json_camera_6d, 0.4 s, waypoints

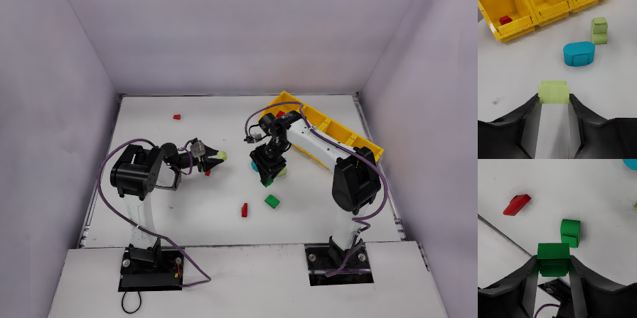R 97 68 913, -33 62 71, 71 -34 62, 31. L -75 -10 997, 95 -24 18, 29 87 -39, 31. Camera 931, 1 -51 -86
{"right": {"position": [0.097, 0.068, 0.913], "rotation": [-0.622, -0.713, 0.323, 0.707, -0.336, 0.622], "gripper": 0.031}, "left": {"position": [-0.075, -0.010, 0.997], "rotation": [0.063, -0.422, -0.904, 0.294, 0.874, -0.388], "gripper": 0.031}}

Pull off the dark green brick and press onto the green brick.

{"right": {"position": [0.127, 0.118, 0.920], "rotation": [-0.715, -0.623, 0.316, 0.695, -0.591, 0.409], "gripper": 0.000}, "left": {"position": [-0.075, -0.010, 0.998], "rotation": [0.065, -0.424, -0.904, 0.294, 0.873, -0.388], "gripper": 0.000}}
